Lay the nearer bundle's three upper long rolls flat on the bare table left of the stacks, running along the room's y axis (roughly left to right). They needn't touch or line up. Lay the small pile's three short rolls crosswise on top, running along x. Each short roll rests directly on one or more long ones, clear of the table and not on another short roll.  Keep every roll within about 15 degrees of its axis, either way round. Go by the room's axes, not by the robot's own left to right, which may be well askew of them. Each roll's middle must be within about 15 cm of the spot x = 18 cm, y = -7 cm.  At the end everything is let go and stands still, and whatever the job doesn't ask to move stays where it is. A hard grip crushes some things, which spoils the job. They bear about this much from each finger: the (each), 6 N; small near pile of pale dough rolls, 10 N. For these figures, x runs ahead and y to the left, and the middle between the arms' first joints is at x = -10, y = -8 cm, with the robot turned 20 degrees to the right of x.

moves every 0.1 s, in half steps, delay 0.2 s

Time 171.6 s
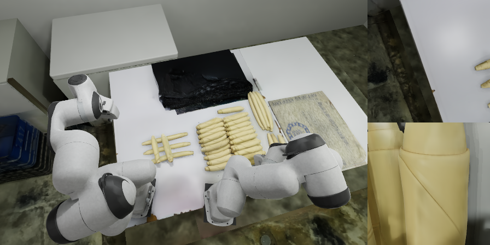C562 R609797327466586537519545413034e600645289 L402721371497600497599502488078e442642263

R500502497
R499502498
R499502498
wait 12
R497502500501500502495
R497502500501500502495
R497502500
R497502500
R497502500
hold
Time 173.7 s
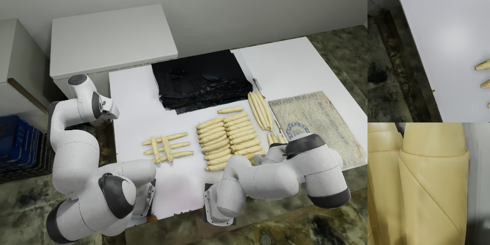C562 R609797327466586537519545413030e599644289 L402721371497600497599502488078e442642263

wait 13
R497486500
R497468500
R497438500
R499410498
R502378499
R502358496491500492500
R485358509485500491500
R469368522481498489500
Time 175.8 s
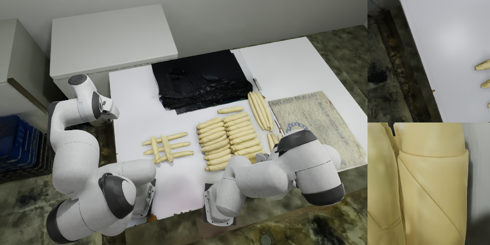C562 R609785329462581544516553416030e581639295 L402721371497600497599502488078e442642263

R466406519481498489500
R473442511484498489500e328506555
R483470501488500491500e394508527
R489486499492502496500
R491490502497504500500
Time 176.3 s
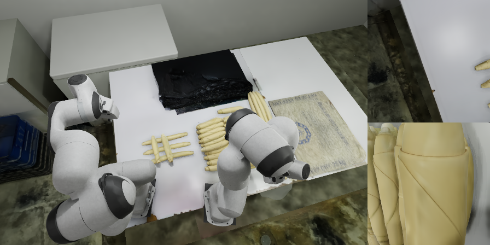C562 R606772332464585538520547414030e554634307 L402721371497600497599502488078e442642263

R495490504
R496490505
R496492505
R497492502
R497492500
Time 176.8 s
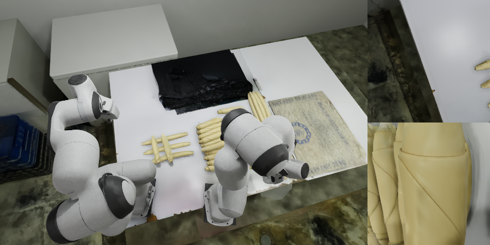C562 R605771332464585538518546413030e550634308 L402721371497600497599502488078e442642263

R499494496
R499498496
hold
hold
hold
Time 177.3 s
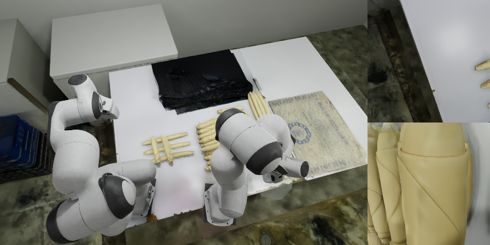C562 R605770332466586537519545413030e547635308 L402721371497600497599502488078e442642263

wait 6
R491502537500490500500
R480502572500480500500
R466502620500464500500
R459500656497454500500
R455498677497448500500
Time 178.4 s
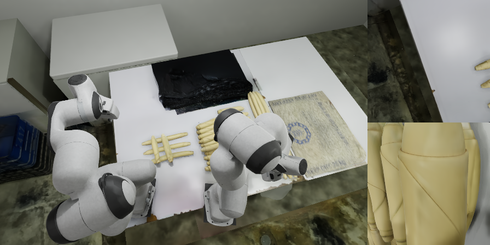C562 R602771338463586534525545414030e547635309 L402721371497600497599502488078e442642263

R455500687499448498500
R449500682500444500500
R446502679501442502500
R430502668504440502500
R415502662506440505500e685530511
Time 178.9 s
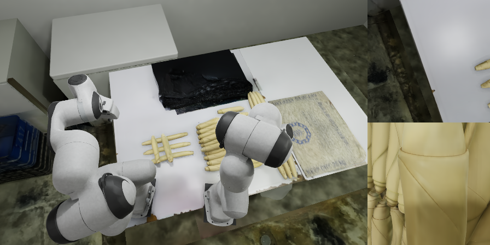C562 R590770368456589514556539427030e556635310 L402721371497600497599502488078e442642263

R385504639508436507500
R364506618505434506500
R348508575504434502500
R341506543503436500500
R342504506503440498500
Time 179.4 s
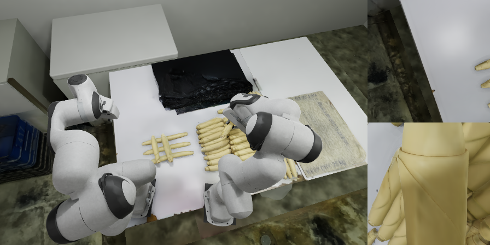C562 R567770390451587494580542457030e576638313 L402721371497600497599502488078e442642263

R344502482504444495500
R348500458504450495500e439488512
R351504438504452492500e430486504
R354506429504454492500
R358504425508456491500
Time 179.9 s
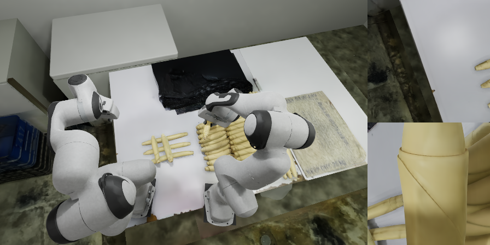C562 R531771385455586475589544490030e573640320 L402721371497600497599502488078e442642263

R361508428508458491500
R362512430510458490500
R383536444508464491500e461516548
R400556456508470491500
R433574476506480495500
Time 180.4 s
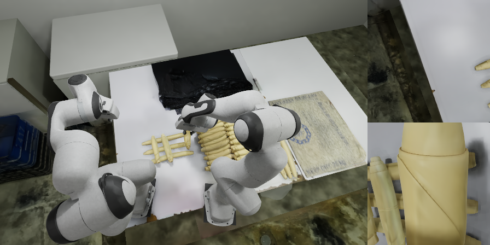C562 R505772371464587466590542513030e566640324 L402721371497600497599502488078e442642263

R456582489503488500500
R477578500499494506500
R487572510499498508500
R493556518501500507500
R493544523
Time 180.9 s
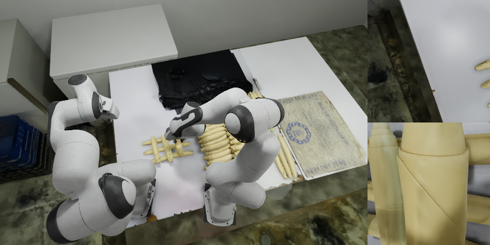C562 R496784364472589465590538523030e561645334 L402721371497600497599502488078e442642263

R491532525
R490524523
R490514523
R492508522
R492504522
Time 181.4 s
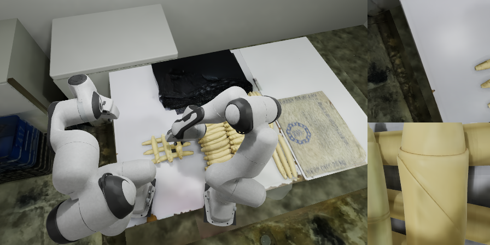C562 R496790364470588463589540522030e563650342 L402721371497600497599502488078e442642263

R494504522
R494504522
R495504519
R494504512
R496504505
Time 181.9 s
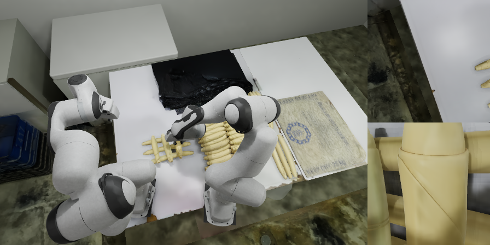C562 R496791367470589465589539523030e563651343 L402721371497600497599502488078e442642263

hold
hold
hold
hold
hold
